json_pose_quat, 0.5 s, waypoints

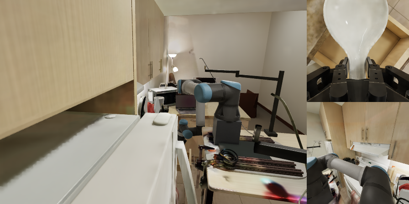R 305 -417 11, 10 -14 -99, -80 -60 0, 28. Camera 254 1135 883, 19 -95 -26, -98 -19 0
{"arm": {"position": [0.305, -0.417, 0.011], "rotation": [0.040, 0.891, -0.447, 0.076], "gripper": 0.028}}

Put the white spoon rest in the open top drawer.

{"arm": {"position": [0.285, -0.424, -0.091], "rotation": [0.042, 0.888, -0.451, 0.080], "gripper": 0.000}}
